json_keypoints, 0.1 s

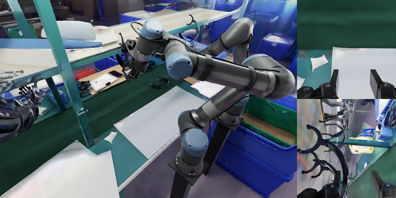R 574 -82 380, 60 80 -4, 6 -9 -99, 42. L 380 309 421, 48 -2 -88, 0 -100 3, 42. Camera -170 732 842, 56 -55 -63, -70 -72 0
{"right": {"points": [501.8, -177.7, 384.3, 571.9, -79.0, 410.6, 575.5, -84.6, 349.0]}, "left": {"points": [322.6, 311.6, 526.5, 380.2, 277.7, 422.1, 380.1, 340.1, 420.4]}}

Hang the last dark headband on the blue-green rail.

{"right": {"points": [482.4, -219.6, 359.8, 564.8, -127.0, 360.2, 565.5, -148.2, 301.8]}, "left": {"points": [322.7, 311.7, 526.7, 380.3, 278.3, 422.2, 380.2, 339.9, 420.6]}}
